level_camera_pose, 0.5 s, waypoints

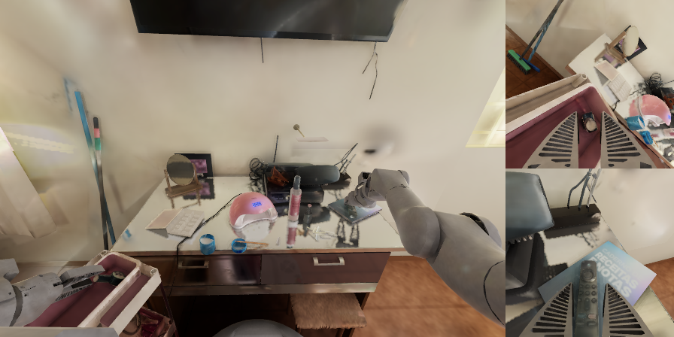R 472 581 786, 19 71 68, 96 0 -26, 53. L -437 511 364, 15 62 77, 69 -62 37, 39. Base. Camera 626, 0 45 89, 100 0 0
R618645446519571568596500474053 L391628341515562577569438537039 B500500500

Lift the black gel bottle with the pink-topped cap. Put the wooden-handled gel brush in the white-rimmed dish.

R616635443517571568597500475043 L401623342524561576582446518018
